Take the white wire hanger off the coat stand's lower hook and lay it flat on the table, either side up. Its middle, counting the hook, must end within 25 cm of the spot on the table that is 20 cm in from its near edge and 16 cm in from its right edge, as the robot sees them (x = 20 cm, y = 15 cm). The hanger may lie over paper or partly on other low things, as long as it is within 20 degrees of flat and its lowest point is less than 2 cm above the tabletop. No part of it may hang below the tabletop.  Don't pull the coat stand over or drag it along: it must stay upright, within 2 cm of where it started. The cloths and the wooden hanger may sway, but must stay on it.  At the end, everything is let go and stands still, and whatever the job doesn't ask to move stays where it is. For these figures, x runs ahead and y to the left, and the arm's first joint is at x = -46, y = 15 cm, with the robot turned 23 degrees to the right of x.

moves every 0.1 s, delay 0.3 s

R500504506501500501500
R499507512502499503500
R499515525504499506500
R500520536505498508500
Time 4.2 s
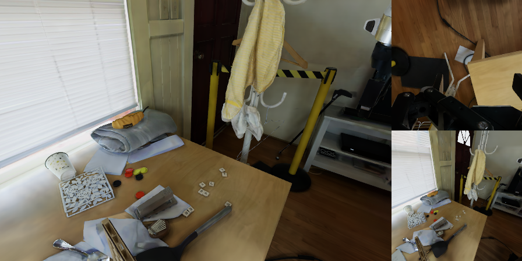C532 R616557367519597512425522438088e693486278

R502522539505497508500
R504523542506497508500
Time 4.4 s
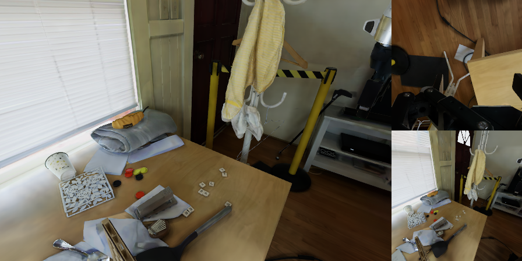C532 R615558369516598514424521438088e693485278

R503524544506496508500
R503524546507496508500
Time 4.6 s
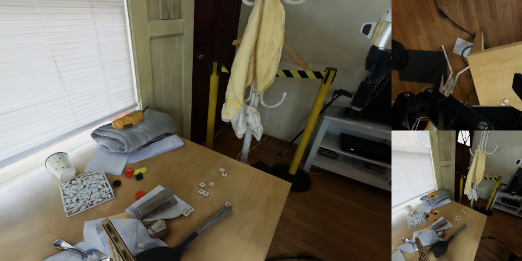C532 R614562374511598516424519438088e693485279

R504518535505496506500
R504519536506497506500
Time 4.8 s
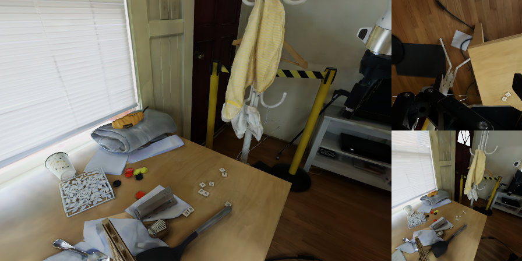C532 R614565380506598519423516438088e693485281

R503519538506496506500
R502522543507496507500
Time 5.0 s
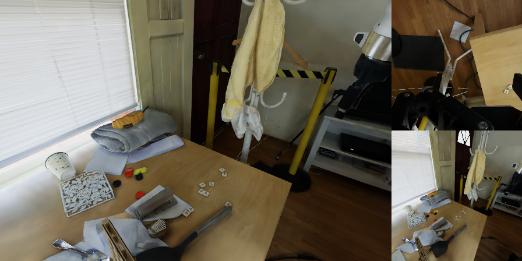C532 R614569386501598521423515437088e692484282

R504518535506497505500
R504520536506497506500
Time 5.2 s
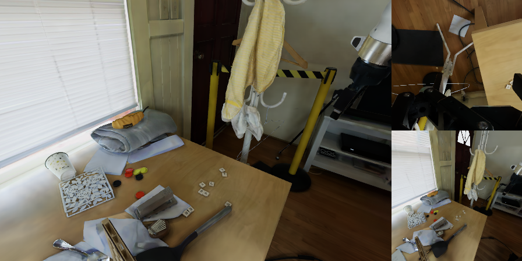C532 R614571390497597524423513437088e691484284

R503520539506496507500
R502522543507496508500
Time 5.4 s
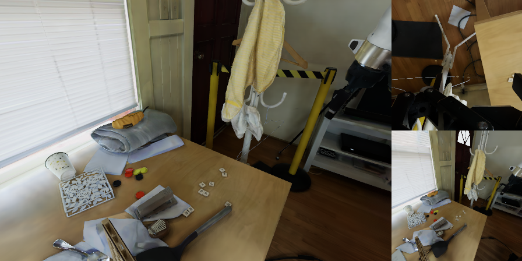C532 R614574396493596526423512437088e690483287

R503519535505497506500
R502521535505497506500
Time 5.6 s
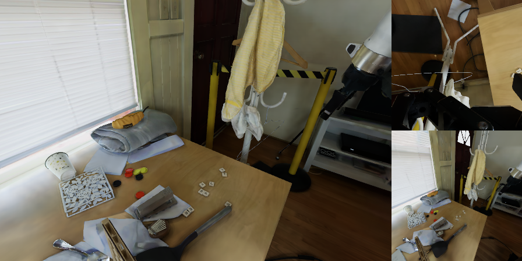C532 R614577401489595529424511436088e689482290

R500521537505497507500
R499523541506496509500
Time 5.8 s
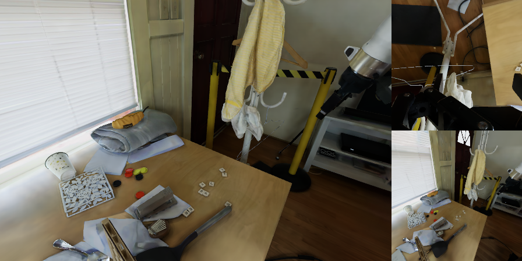C532 R614580407485594532424510436088e687482293

R499519533504497507500
R498521534504497507500
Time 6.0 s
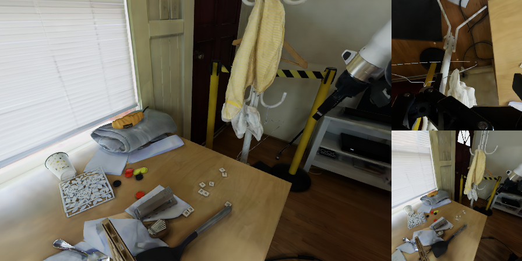C532 R614583411482592534424509435088e686481298

R496521536505496508500
R495521542506496510500
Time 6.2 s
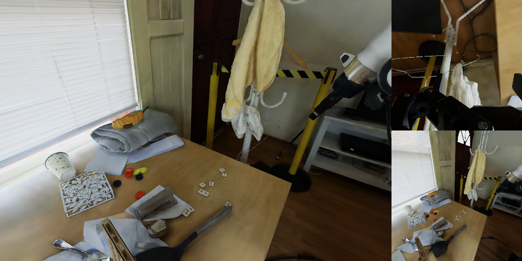C532 R615586417478590537425508435088e684481302

R496517535505497507500
R496516536505497505500
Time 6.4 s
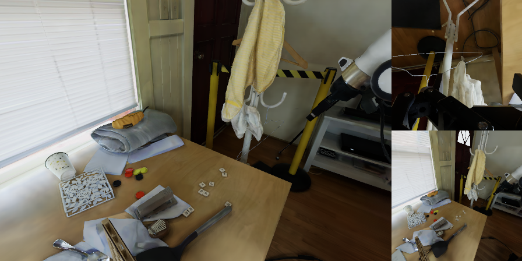C532 R615589421474589538425506434088e682481307

R495511530505497503500
R494510532505497504500
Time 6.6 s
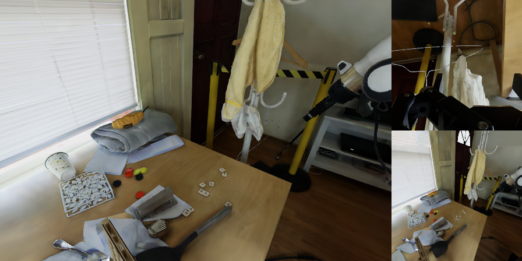C532 R615593426468586540425503434088e680481312

R495508529505498503500
R496510534506497504500
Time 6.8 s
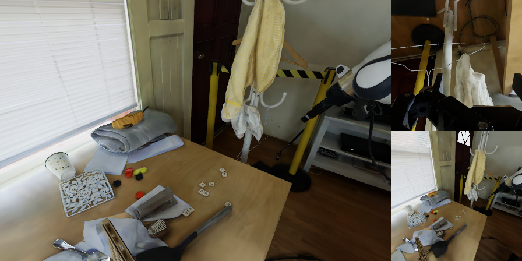C532 R615595429466585541426502433088e678482316

R496509531505498503500
R496507527505498502500
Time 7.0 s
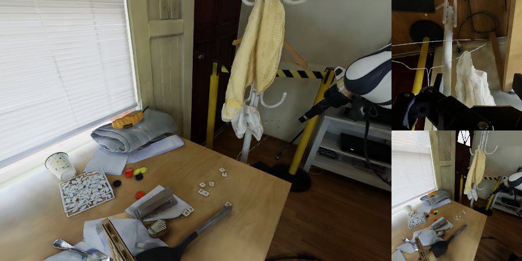C532 R614597432463583541426501433088e675482319

R494511533506497504500
R492516539508496506500
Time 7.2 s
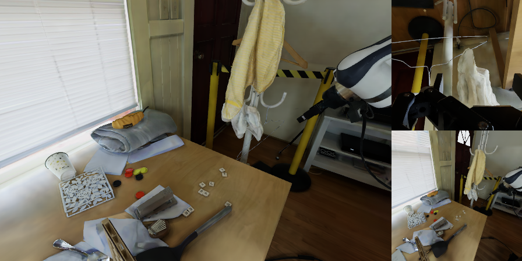C532 R615598435461582543426501433088e671483322

R492521548509496508500
R495516543508497505500
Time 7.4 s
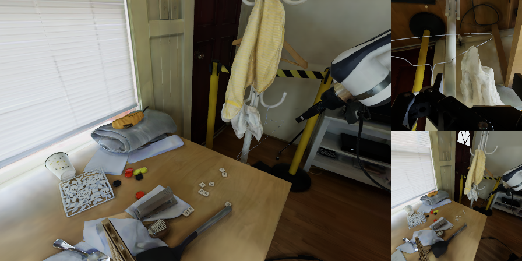C532 R615600438461580544426501432088e668484324

R495519546510498505500
R493521546513498505500
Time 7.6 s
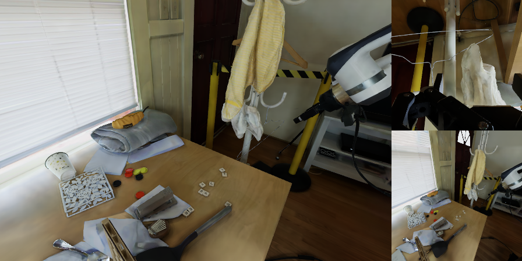C532 R613603441456577546427500431088e664486328

R491523547514498506500
R495517540512498503500
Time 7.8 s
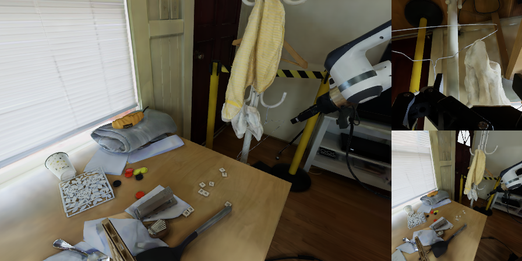C532 R613606446454575548428500431088e660489332

R497516538511499502500
R496513535511499502500
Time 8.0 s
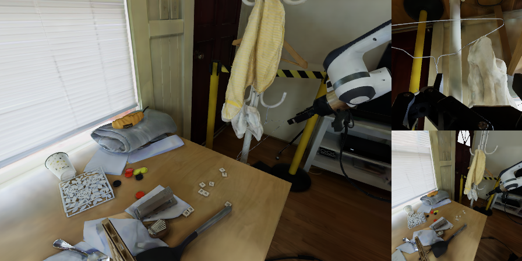C532 R612609451450570552428501430088e657491336

R495511532510499503500
R497511529509500502500
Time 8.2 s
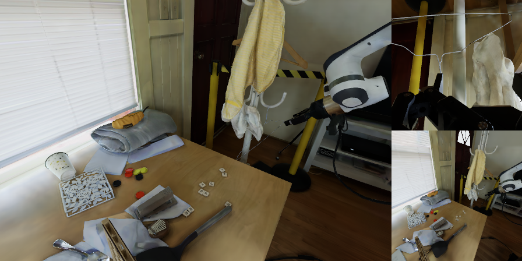C532 R612613455449567554429503430088e654494339

R498509526508500502500
R499507523508500501500
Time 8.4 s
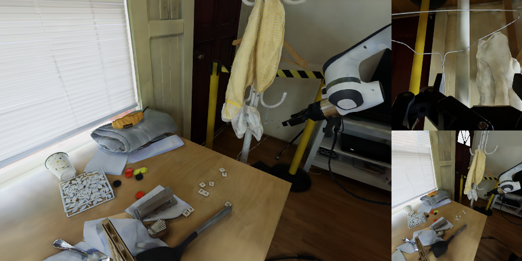C532 R610615458448564557429504430088e652496341

R499505521507500501500
R499504520506500501500
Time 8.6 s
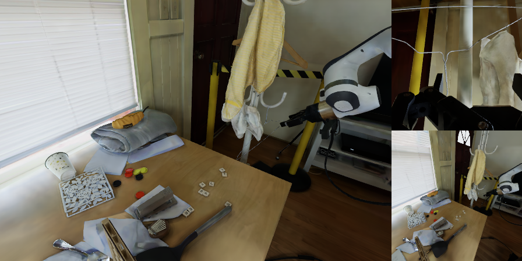C532 R610617461447561559429505430088e650498343

R500503519506500501500
R500503518506500501500
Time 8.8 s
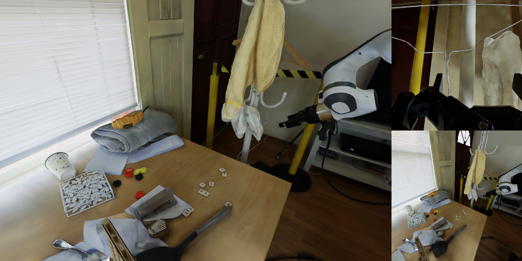C532 R610618463446560560429507430088e649500345

R501502516506500501500
R501501514505500500500
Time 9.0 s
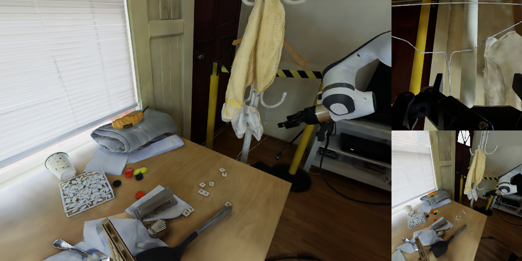C532 R609619464446558561429507430088e648501346

R501499512504500500500
R501498511503500500500
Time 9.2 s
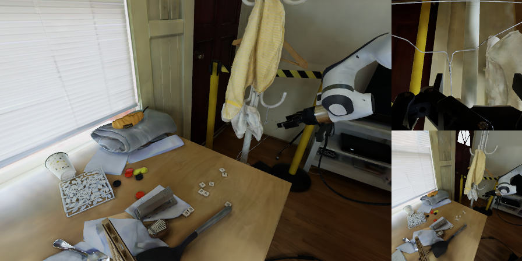C532 R609619465445557561429508430088e648502347

R501497510503501500500
R501497509
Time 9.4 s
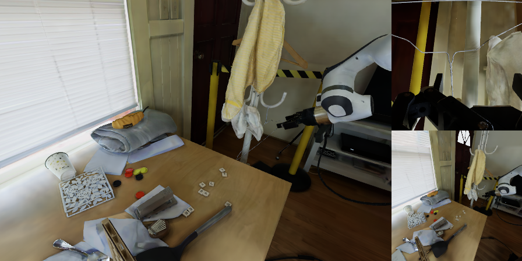C532 R609620466445556562429508430088e647502347

R501498508
R501499505
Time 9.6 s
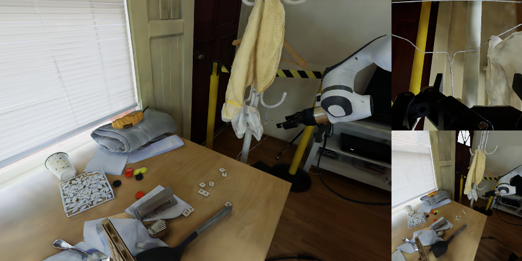C532 R609620466445556562429508430088e647502347

R500500502
hold
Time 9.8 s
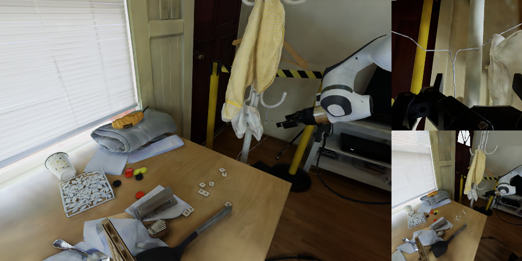C532 R609619467446555563429509430088e647503348

hold
hold
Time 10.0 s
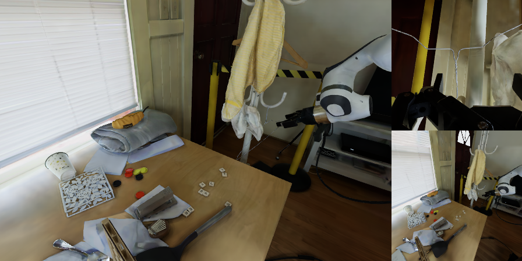C532 R610619468446555564429510431088e647503348

hold
hold
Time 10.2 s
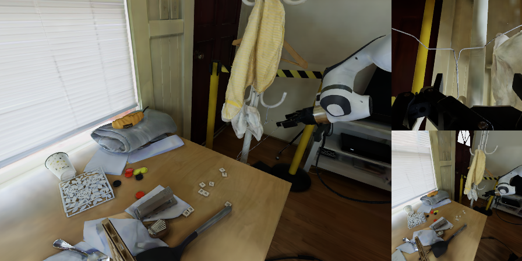C532 R610619468446555564429510431088e647503348

hold
hold
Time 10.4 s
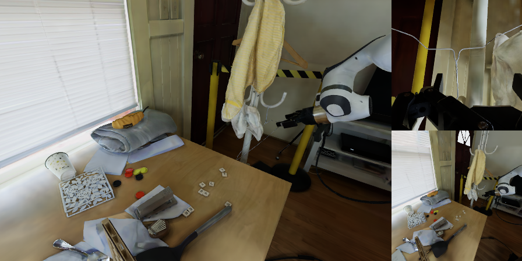C532 R609619468446555564429510431088e647503348

hold
hold
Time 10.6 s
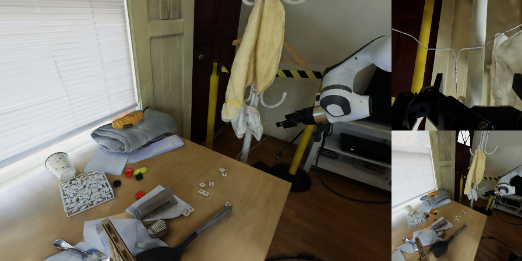C532 R609619468446555564429510430088e647503348

R498501505502500501495
R496503510503501502495
R490507520507502504485
R485512529510503504488
R482516536512503505479
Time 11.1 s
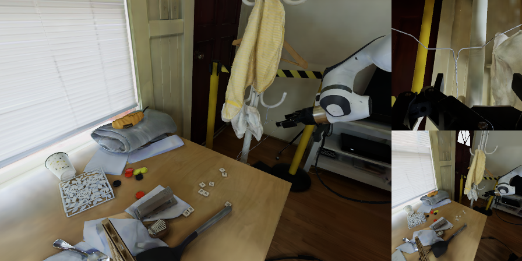C532 R609619469445553565428510431083e647503348

R481519540513503505488e464543517
R482519540511503504480e463545514
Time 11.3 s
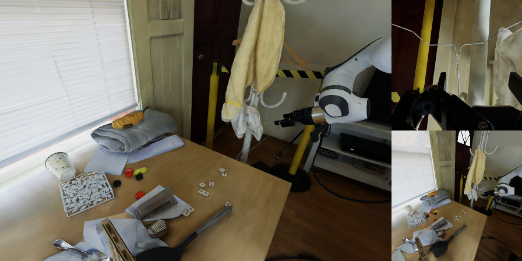C532 R607619472445548568427511433071e646505350

R483518537509502502489
R481515529506501500484
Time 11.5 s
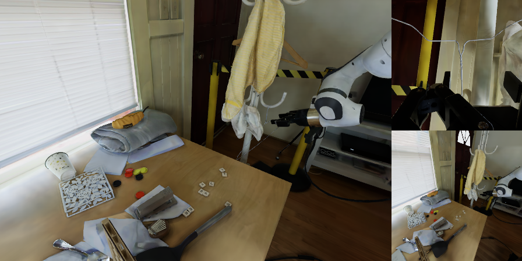C532 R604621477445542572425512435060e642510352

R481510524504500499493
R485506519503499498491e477526500
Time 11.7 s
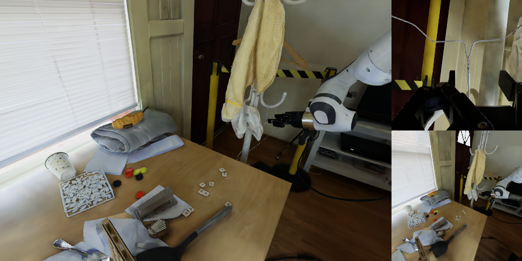C532 R603624482446537575423513438050e639515355

R489503515e479521497
R492502509500499499460
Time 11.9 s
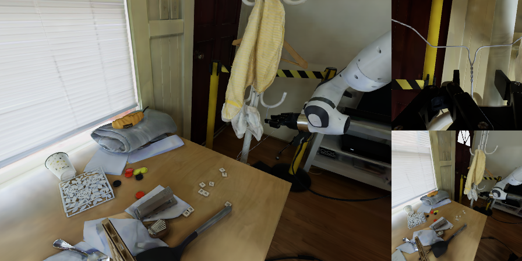C532 R600626486446535576422514439043e636520356

R493501505499499500460
R494500502499500500462
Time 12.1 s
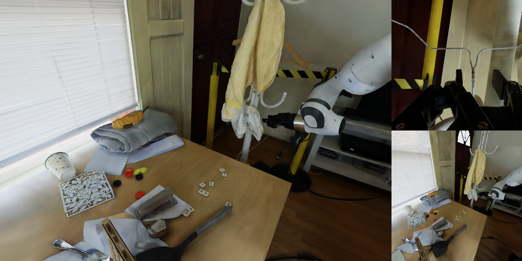C532 R600626488446534577423516439040e634522357

R496499502499500500472
R496499501499500500482
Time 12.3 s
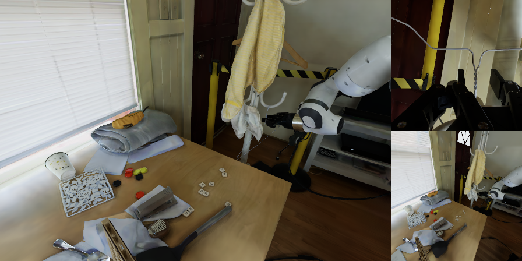C532 R599627489446534577423517438028e633524357

R496499500499500500492
R496500500
